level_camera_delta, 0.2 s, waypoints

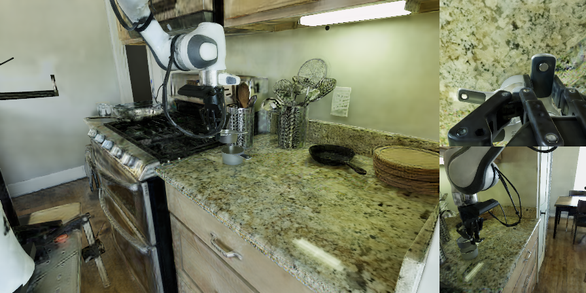R -26 247 804, -1 100 1, -67 -1 74, 27. Camera 365, -1 34 94, 100 3 0

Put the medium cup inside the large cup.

R499496512497502502474
